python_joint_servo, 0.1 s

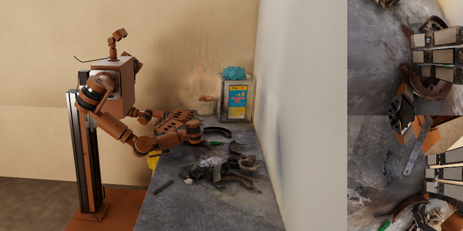R joints 146 -84 -132 -54 -55 -102 75, 309 -58 52, 26 1 -97, -18 -98 -6, 65, tips -132 -46 137, -167 -121 131, -143 -150 131, -118 -174 118. L joints -55 -91 -73 114 -147 -12 -9, 387 183 23, -2 11 -99, 90 44 3, 26, tips -131 63 127, -138 110 123, -95 117 120, -72 142 110. Camera 511 -1715 871, -9 93 -34, 99 10 0
right.servo_j([2.554, -1.466, -2.310, -0.938, -0.966, -1.787, 1.307])
right.gripper.move(0.065)
right.move_thumb(-0.132, -0.046, 0.137)
right.move_index(-0.167, -0.121, 0.131)
right.move_middle(-0.143, -0.150, 0.131)
right.move_ring(-0.118, -0.174, 0.118)
left.servo_j([-0.959, -1.591, -1.269, 1.996, -2.559, -0.212, -0.151])
left.gripper.move(0.026)
left.move_thumb(-0.131, 0.063, 0.127)
left.move_index(-0.138, 0.110, 0.123)
left.move_middle(-0.095, 0.117, 0.120)
left.move_ring(-0.072, 0.142, 0.110)

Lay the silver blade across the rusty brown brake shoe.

right.servo_j([2.549, -1.496, -2.290, -0.904, -0.982, -1.851, 1.295])
right.gripper.move(0.064)
right.move_index(-0.168, -0.121, 0.131)
left.servo_j([-1.004, -1.533, -1.259, 1.985, -2.509, -0.196, -0.252])
left.gripper.move(0.024)
left.move_thumb(-0.132, 0.063, 0.127)
left.move_ring(-0.073, 0.143, 0.110)
